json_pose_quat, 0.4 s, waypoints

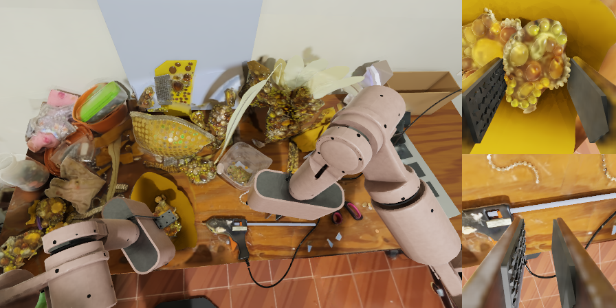R 456 -298 130, -1 -1 -100, -24 -97 1, 19. L 450 -41 42, 14 -20 -97, -83 -56 0, 46. Camera 351 -137 683, 43 -13 -90, -10 -99 9
{"right": {"position": [0.456, -0.298, 0.130], "rotation": [0.003, 0.992, -0.123, -0.002], "gripper": 0.019}, "left": {"position": [0.450, -0.041, 0.042], "rotation": [0.057, 0.875, -0.467, 0.110], "gripper": 0.046}}

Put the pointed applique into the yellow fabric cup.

{"right": {"gripper": 0.017}, "left": {"position": [0.449, -0.044, 0.034], "rotation": [0.055, 0.874, -0.469, 0.110], "gripper": 0.062}}
